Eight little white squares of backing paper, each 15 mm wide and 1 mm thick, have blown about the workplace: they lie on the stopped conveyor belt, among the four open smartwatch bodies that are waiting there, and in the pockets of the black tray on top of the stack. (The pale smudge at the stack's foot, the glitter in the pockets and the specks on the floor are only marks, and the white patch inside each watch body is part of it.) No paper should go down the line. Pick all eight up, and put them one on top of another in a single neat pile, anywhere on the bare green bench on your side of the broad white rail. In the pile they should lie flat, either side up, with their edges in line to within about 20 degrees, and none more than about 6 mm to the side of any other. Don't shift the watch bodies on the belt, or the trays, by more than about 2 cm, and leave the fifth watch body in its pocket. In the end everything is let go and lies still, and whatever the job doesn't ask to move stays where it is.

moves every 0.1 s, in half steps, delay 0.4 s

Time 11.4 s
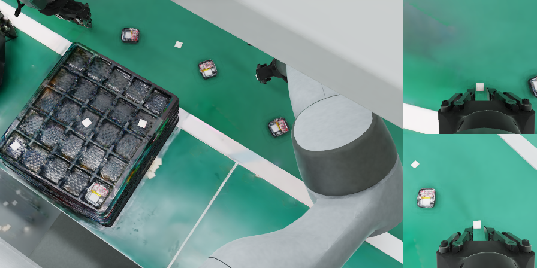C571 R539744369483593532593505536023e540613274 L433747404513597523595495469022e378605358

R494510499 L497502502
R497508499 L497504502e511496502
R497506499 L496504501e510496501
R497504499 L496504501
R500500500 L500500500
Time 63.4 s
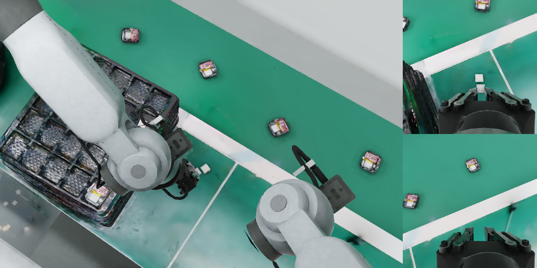C571 R557722286529593521557501418022e565604199 L501739308530593520557500418015e428619348

L515514512
L520518515
L519520514
L512516511e516498492
L508514509e514496493
L506508508
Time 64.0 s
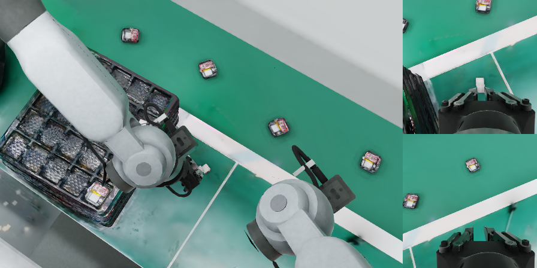C571 R557722286529593521557501418022e565604199 L503741310530593520557499418015e428619347

L502508506
L499506498
hold
hold
hold
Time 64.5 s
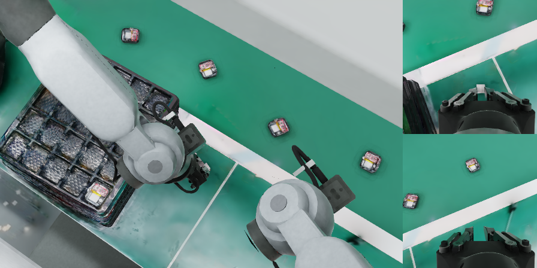C571 R557722286529593521557501418022e565604199 L506745312530593520558500418015e431620346

L500500500501500502508
L500500500501500502508
L500500500500500500506
hold
hold
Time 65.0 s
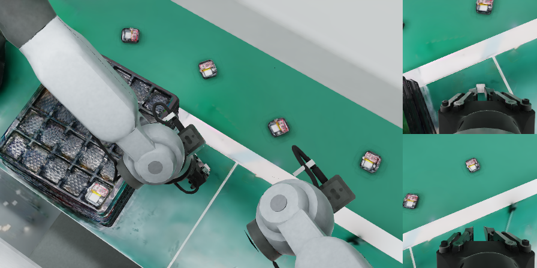C571 R557722286529593521557501418022e565604199 L505745312529593520557500418016e431620346

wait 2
L498490501
L496482501
L489468505
L482460505
L468440510500498500500
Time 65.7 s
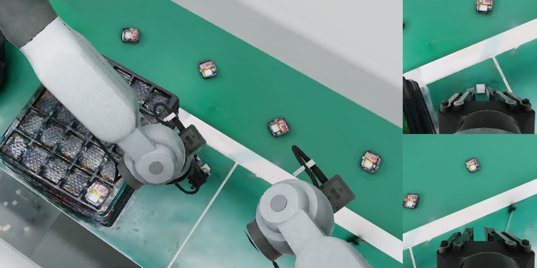C571 R557722286529593521557501418022e565604199 L505745312529593521557500418022e431620346

L456426510501496502500
L448416513501496502500
L445412508500496500500
L434418513
L427424510500498500500
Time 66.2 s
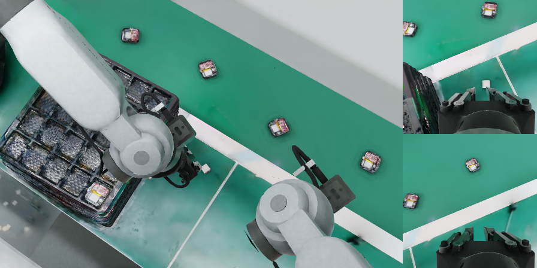C571 R557722286529593521557501418022e565604199 L500734313528593521559501419022e426613350

L414442515501496502500
L407454517500496500500
L400474519501496502500
L398486520501496502500
L394498518501496502500e393490502
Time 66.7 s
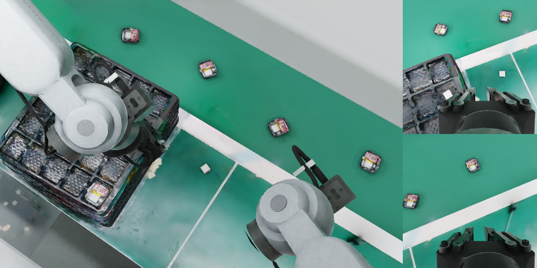C571 R557722286529593521557501418022e565604199 L483715318527593523562501421022e409599357

L394504521500494500500e386494495
L408510514
L426510511499498503500
L446510510
L461512507501498502500
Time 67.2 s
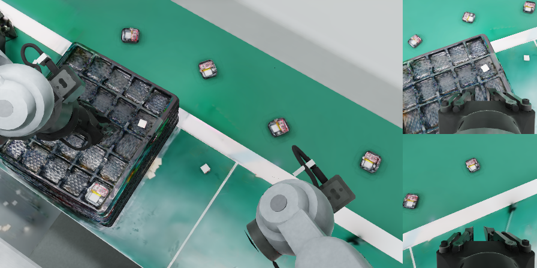C571 R557722286529593521557501418022e565604199 L458710324526593525565502424022e386592359

L475510505
L479508502e474506493
L488504501e481504496
L494502499
hold
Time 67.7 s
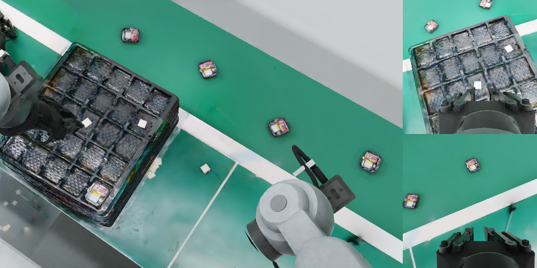C571 R557722286529593521557501418022e565604199 L443712327525593526567503426022e370591357

hold
L505510504
L510518508
L513524513500502500500
L516524513
L512522511500502500500
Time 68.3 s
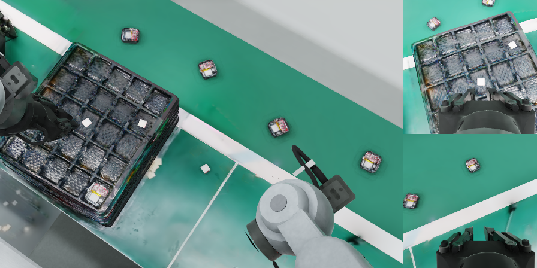C571 R557722286529593521557501418022e565604199 L441713327524593526567503426022e367592356

L509518506
L503514505
L502512503
L502508503
L503508501
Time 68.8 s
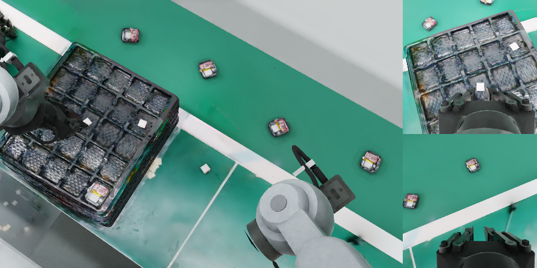C571 R557722286529593521557501418022e565604199 L444719329525593525566503425022e371594357

L503506501
L503506501
L503506501500502500491
L503506501500502500491
L503506501500500500493
